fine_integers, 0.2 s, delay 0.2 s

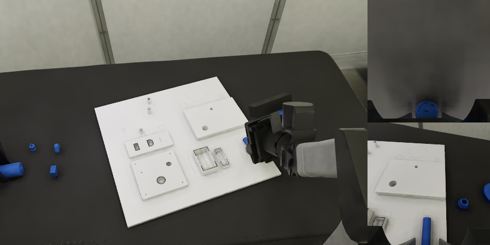R 365 -261 26, 79 21 -57, 26 -97 1, 36. L 404 352 21, 0 -1 -100, 100 5 0, 46. Camera -121 -5 711, 66 -10 -75, -16 -99 -1
36459,-26129,2591,-26611,-3594,-13945,3609,40446,35160,2057,21552,22735,-90,4640

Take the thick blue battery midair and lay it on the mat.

36654,-25747,1999,-26793,-3336,-13773,3528,40562,35216,3478,21538,22720,117,4608
